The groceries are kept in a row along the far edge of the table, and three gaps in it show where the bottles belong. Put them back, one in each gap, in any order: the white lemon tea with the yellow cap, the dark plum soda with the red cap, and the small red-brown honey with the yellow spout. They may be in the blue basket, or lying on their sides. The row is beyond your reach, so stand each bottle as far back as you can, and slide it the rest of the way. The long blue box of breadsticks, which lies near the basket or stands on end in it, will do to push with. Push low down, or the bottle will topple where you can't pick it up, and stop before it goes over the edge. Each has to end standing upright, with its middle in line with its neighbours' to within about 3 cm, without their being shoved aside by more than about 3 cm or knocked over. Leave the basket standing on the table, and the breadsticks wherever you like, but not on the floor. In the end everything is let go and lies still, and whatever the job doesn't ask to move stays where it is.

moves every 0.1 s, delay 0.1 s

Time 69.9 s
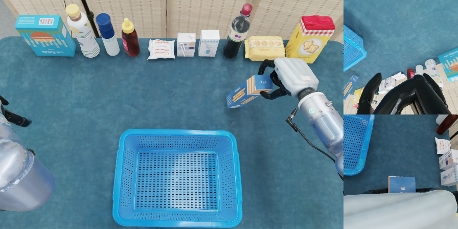C569 R562650329443581513494480598040e604586226 L414630299528588538421498561070e402588244

R499508497490506495490
R499512498491507495490
R497512498493506496490
R498511499495505497490
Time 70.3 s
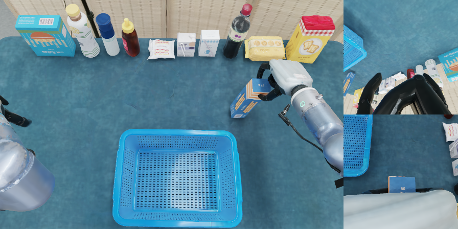C569 R562654328449586506502494600040e595572235 L414630299528588538421498561070e402588244

R498507500497503498490
R498505500
R499502500
R500502499
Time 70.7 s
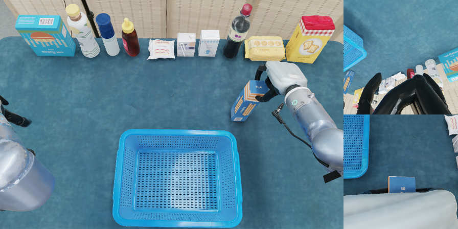C569 R561656328452587505505497600040e591570239 L414630299528588538421498561070e402588244

hold
hold
R500502499
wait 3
R500501499500500500540
R500501499500500500540
R500501499500500500532
R499499500500500500509
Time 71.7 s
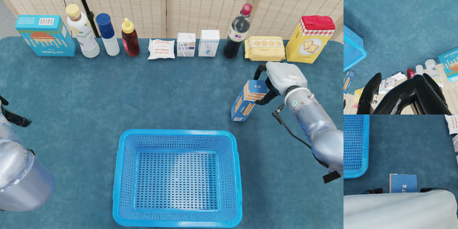C569 R561657328452587505506497600067e591570239 L414630299528588538421498561070e402588244

R500499500500500500505
hold
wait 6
R499496500
R499492500
